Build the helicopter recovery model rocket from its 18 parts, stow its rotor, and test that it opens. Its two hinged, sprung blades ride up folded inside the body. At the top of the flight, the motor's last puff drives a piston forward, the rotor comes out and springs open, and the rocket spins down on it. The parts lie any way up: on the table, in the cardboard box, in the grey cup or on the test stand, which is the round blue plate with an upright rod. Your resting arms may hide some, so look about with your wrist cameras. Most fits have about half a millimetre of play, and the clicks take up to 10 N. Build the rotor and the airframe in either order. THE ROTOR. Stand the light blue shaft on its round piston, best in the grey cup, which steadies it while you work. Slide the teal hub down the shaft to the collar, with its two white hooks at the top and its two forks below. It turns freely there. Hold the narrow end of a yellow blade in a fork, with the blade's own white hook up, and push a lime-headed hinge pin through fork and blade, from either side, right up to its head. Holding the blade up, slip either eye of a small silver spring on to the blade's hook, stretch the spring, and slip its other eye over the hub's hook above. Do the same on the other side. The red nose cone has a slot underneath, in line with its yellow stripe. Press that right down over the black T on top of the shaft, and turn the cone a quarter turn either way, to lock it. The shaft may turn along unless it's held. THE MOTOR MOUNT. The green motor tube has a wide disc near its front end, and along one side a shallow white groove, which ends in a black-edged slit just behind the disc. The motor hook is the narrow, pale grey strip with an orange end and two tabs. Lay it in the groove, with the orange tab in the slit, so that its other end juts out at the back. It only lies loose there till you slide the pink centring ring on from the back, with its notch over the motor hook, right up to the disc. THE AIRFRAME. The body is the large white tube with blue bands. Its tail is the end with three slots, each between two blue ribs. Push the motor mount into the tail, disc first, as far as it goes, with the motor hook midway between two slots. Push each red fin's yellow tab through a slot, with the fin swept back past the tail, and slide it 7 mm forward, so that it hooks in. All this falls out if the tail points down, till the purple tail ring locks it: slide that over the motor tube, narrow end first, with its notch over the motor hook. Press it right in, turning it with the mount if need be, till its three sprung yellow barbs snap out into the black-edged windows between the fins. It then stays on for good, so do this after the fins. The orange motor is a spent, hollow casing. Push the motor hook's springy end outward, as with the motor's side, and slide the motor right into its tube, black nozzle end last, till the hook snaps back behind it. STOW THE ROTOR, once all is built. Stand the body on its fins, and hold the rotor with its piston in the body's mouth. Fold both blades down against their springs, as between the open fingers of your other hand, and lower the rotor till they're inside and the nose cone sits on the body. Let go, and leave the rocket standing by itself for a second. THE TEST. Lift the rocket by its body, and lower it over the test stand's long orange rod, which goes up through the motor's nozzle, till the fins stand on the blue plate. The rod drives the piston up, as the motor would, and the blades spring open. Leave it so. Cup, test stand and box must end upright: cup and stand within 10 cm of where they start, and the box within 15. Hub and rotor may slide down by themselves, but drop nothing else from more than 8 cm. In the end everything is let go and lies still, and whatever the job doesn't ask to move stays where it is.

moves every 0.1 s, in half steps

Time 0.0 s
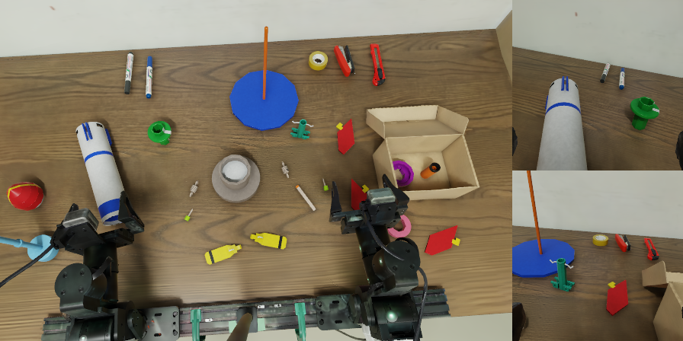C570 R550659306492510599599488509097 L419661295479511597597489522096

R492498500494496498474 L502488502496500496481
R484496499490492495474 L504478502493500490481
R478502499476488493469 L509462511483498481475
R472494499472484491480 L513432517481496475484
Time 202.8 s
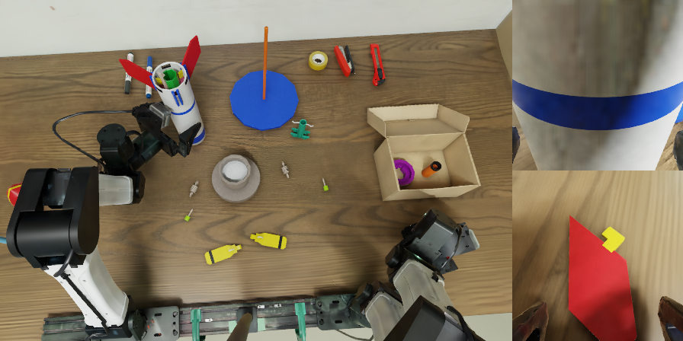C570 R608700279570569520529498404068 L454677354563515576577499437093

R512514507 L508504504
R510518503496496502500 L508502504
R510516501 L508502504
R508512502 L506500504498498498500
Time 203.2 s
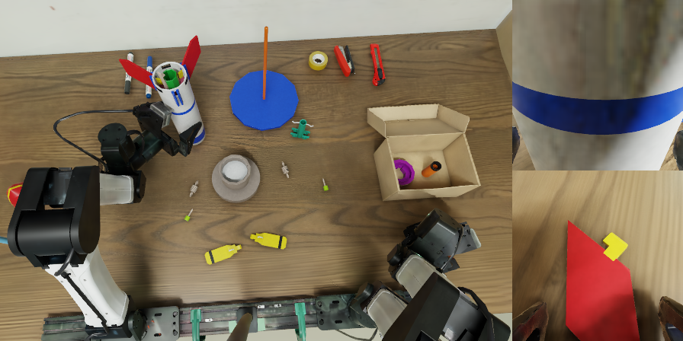C570 R610702280570569520529498404068 L455677354563515576577499437093

R506510502 L502500502
R504506502
R504504502
R502502502
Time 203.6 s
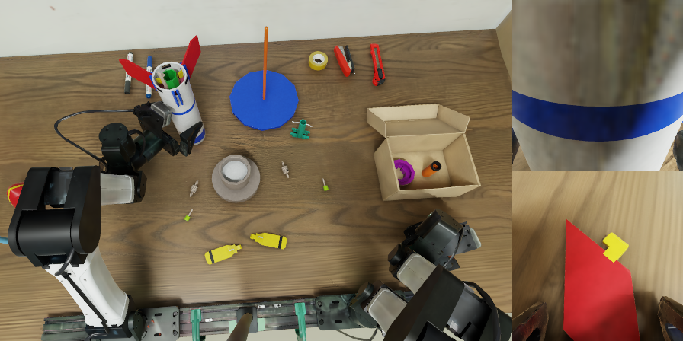C570 R610703280569569520530498405068 L455677355563515577578498437093

R502502502
hold
hold
hold
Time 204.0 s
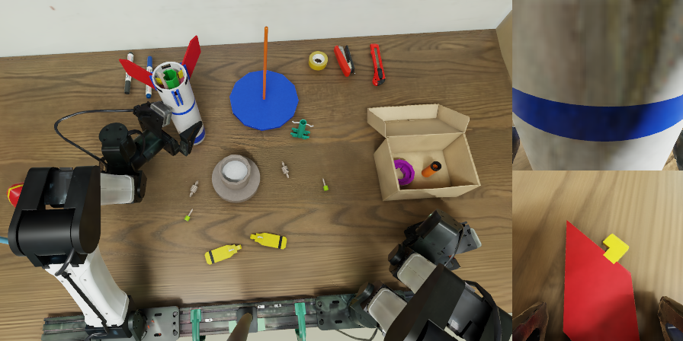C570 R610703280569569520530497405068 L455677355562515577578498437093

hold
R500502502500498500460 L502500500502500502460
R500502502500498500460 L502502500502500502460
R498502502500498500460 L502502500502500502460
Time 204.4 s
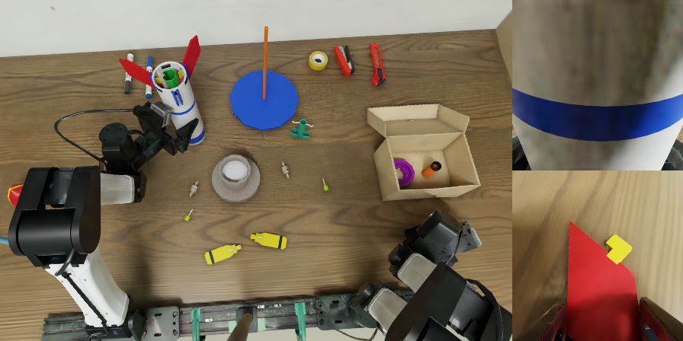C570 R611703280569569521531497405044 L455677355562515577578498437068

R498502500500500502460 L500502500502500502460
R498502500500500502460 L500502500500500502460
R498502500500500500460 L500502500500500500460
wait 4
R506478508504500498490 L494470502506498502490
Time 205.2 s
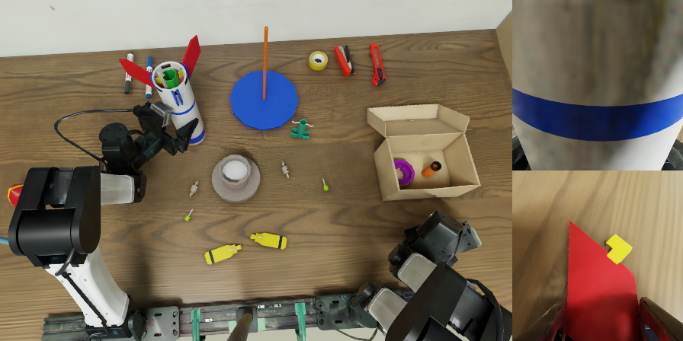C570 R611703280569569521531497405044 L455677355562515577578498437068

R515454515506500494490 L488438501510498503490
R503434524508502492490 L464420502511490515490
R494418534511504491490 L440402503513486527490
R484406535517506489490 L424396498516484539490
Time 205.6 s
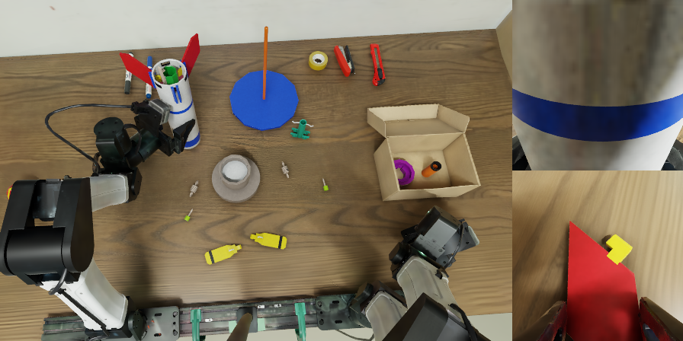C570 R606700280566573519534494406044 L451676353558526577580497440068

R478398533519510487490 L412390497522484547490
R473400521519512487490 L416396492525488555490
R471398513521512487490 L423398486527494557490
R472394503521512485490 L425410480525498559490
